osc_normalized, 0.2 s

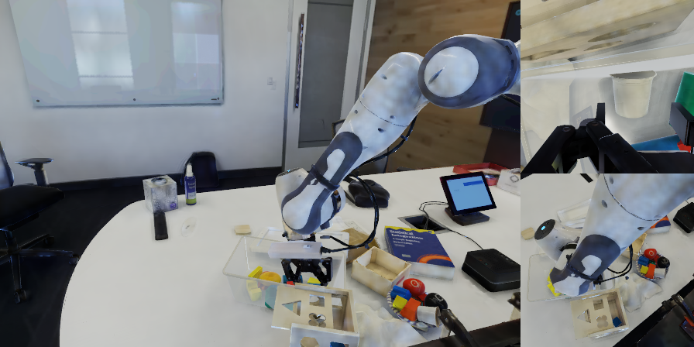R 479 252 64, -27 -16 -95, 62 73 -30, 63. Camera -141 615 676, 89 -29 -36, -30 -95 3

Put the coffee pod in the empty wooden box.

[-0.015, -0.007, -0.053, 0.005, -0.002, -0.003, -0.46]
